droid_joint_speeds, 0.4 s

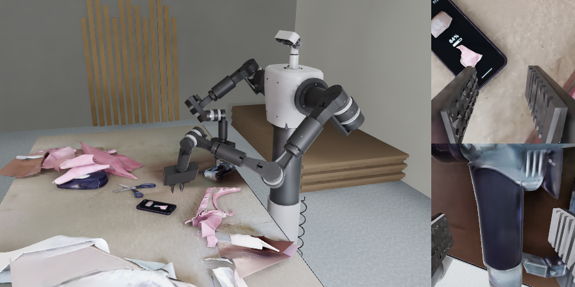R joints -39 77 19 -107 55 107 56, 310 -138 62, 0 1 -100, 45 -89 0, 66. L joints -135 -84 139 -76 -54 81 37, 634 146 115, 5 -46 -88, -99 -11 0, 35. Camera 985 1618 874, -32 -88 -34, -94 34 0

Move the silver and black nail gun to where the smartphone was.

[0.04, -0.01, -0.09, 0.07, 0.01, -0.11, 0.00, 0.19, 0.00, 0.00, 0.00, 0.00, 0.00, 0.00, 0.00, 0.57]
